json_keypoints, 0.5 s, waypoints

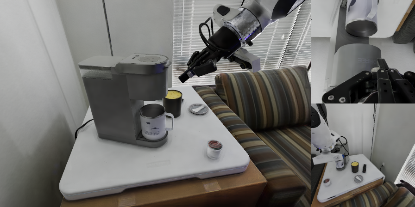R 606 121 253, 44 63 -65, -82 57 0, 0. Camera 325 479 434, 65 -57 -51, -67 -74 -4
{"arm": {"points": [553.7, 45.9, 330.3, 614.1, 115.3, 252.7, 597.7, 126.7, 252.7]}}

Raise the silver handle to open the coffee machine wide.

{"arm": {"points": [556.4, 49.0, 331.9, 617.7, 121.6, 257.9, 601.2, 132.8, 257.9]}}
